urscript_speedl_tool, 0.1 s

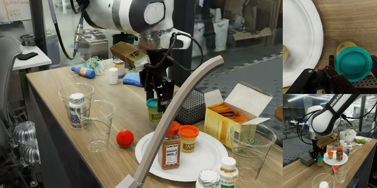R 39 399 792, 2 100 0, -50 1 87, 50. Camera 472, 0 42 91, 100 0 0

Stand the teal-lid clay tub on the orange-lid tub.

speedl(in_tool([-0.015, -0.114, -0.084, 0.00, 0.00, 0.00]), a=5)
rq_move(225)
